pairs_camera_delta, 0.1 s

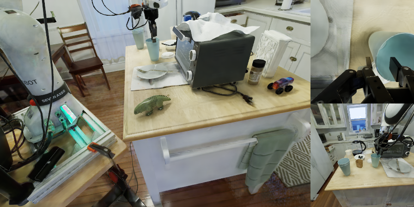R -9 -380 890, 8 68 73, -20 -70 68, 34. Camera 396, -11 -78 -62

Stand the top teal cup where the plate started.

position x=-8 y=-54 z=-45 rotation rx=-0.5 ry=-0.2 rz=+0.4 grip=+28
